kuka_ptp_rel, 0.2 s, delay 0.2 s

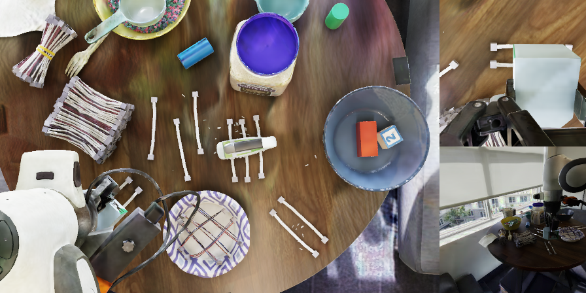R joints 11 3 5 -111 -1 114 -30, 550 154 108, 1 0 -100, -74 68 -1, 52. Camera 614 -64 852, 5 3 -100, 0 -100 -3

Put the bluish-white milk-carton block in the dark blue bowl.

PTP_REL {A1 -0.12, A2 -0.02, A3 0.09, A4 -0.06, A5 -0.01, A6 0.05, A7 -0.05}
GRIP(11.2)
